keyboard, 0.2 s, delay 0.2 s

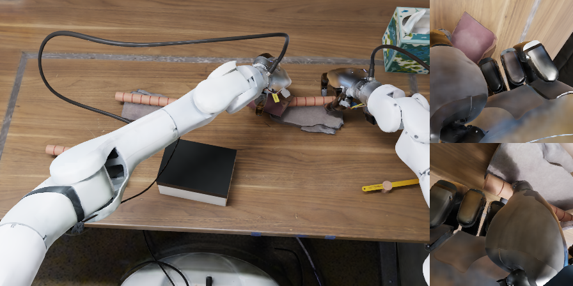R 275 1079 655, -21 98 2, -6 1 -100, 19, tips -18 -152 238, -19 -179 239, -3 -143 149, 20 -139 146, 38 -145 136. L 124 1063 649, -14 98 11, 55 -1 84, 73, tips -28 122 243, -30 209 243, -4 148 149, 15 150 144, 34 154 132. Camera 1114, 0 90 44, 100 0 0

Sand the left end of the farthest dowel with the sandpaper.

R> x10 L> d20 r6 s14 x13
